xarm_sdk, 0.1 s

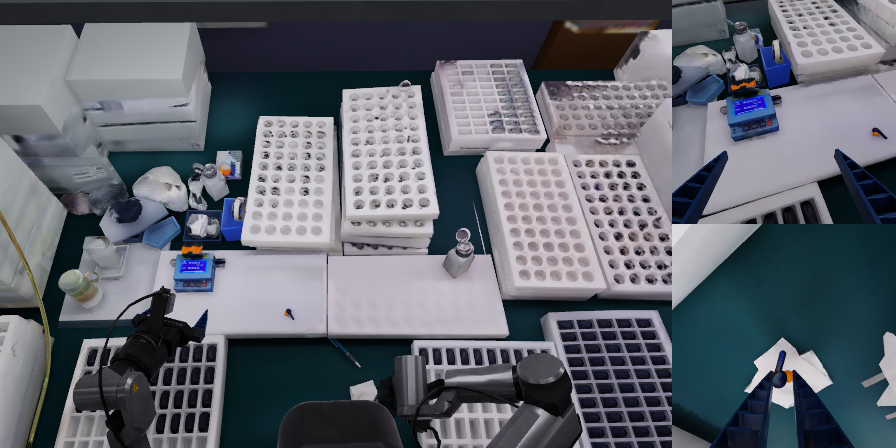R 246 -148 21, 7 14 -99, -81 59 3, 18. L 437 317 218, 80 -21 -57, -26 -97 0, 101. Camera 46 -15 1302, 49 -3 -87, -3 -100 2
right.set_servo_cartesian([246.2, -147.6, 21.2, 178.2, 8.9, -126.2])
right.set_gripper_position(148)
left.set_servo_cartesian([437.0, 317.5, 218.2, 180.0, -55.5, -15.1])
left.set_gripper_position(850)

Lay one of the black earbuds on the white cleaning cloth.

right.set_servo_cartesian([246.2, -146.4, 14.0, 178.0, 9.0, -127.0])
right.set_gripper_position(101)
